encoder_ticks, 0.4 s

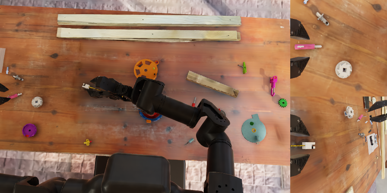R joints -50 -14 71 -94 -45 41 7, 417 246 48, 19 78 -60, 97 -22 1, 40. L joints -101 88 -119 -57 27 -13 -75, 347 629 68, 12 -26 -96, -92 -39 -1, 39. Camera 141 -22 1122, 22 2 -97, 7 -100 0
1478,1890,2860,978,1537,2519,2133,40,899,3045,695,1400,2351,1895,1199,39

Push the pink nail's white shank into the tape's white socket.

1478,1890,2860,978,1537,2519,2133,40,936,3005,669,1497,2387,1846,1211,40
